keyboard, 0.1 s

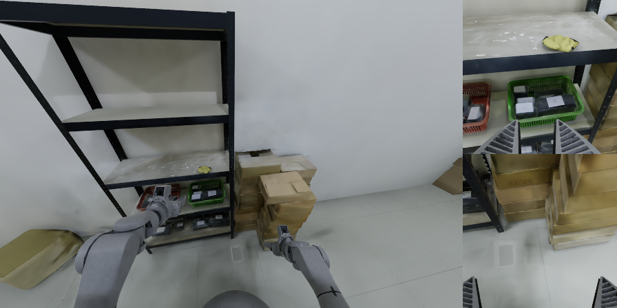R 249 855 376, 0 88 48, 100 0 -1, 119. L -261 546 450, -1 58 81, 100 0 2, 34. Base. Camera 635, 0 53 85, 100 0 0

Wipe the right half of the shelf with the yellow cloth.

R> x1 L> z2 B 5 2 -0.3
